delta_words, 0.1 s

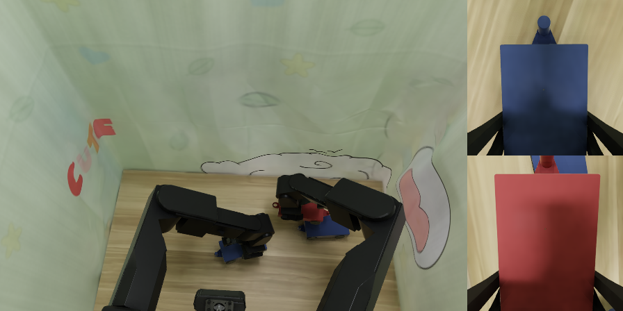R 206 1219 441, 33 94 -4, -15 1 -99, 72. L 15 1262 326, -37 92 -11, -29 0 96, 72. Camera 1319, -1 88 47, 100 1 0

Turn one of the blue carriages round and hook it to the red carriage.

R tipaway 0 close 22 L right 3 up 6 near 1 cw 1 tipright 1 close 22
